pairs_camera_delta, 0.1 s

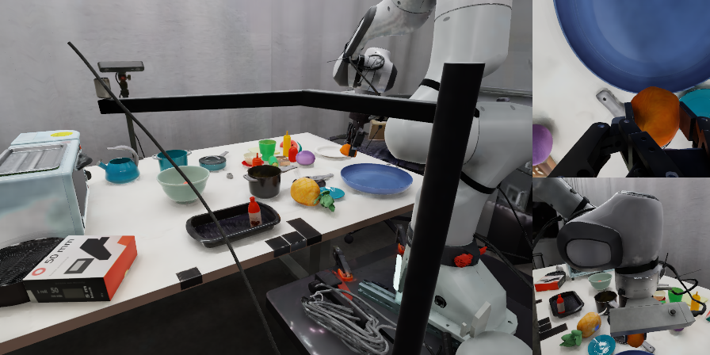R 299 -92 1191, -17 91 37, 0 37 -93, 47. Camera 485, 0 -93 -38

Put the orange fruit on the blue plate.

position x=+35 y=+4 z=+11 rotation rx=+0.1 ry=-0.1 rz=+1.7 grip=-40
